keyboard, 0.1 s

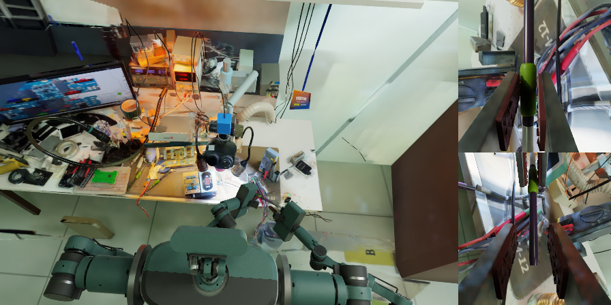R 217 1181 470, -52 32 79, 36 -75 55, 20. L 146 1180 514, 61 63 47, -36 75 -55, 10. Camera 1261, 2 85 53, 100 -2 0

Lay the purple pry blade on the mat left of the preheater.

R> w1 L> x10
